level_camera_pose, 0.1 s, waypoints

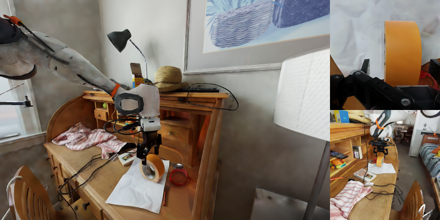R -65 324 446, 0 100 -2, 52 2 85, 88. Camera 435, 0 19 98, 100 -1 0
R484581361500600498552502585088

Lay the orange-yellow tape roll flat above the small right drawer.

R484582362501600500551500586087
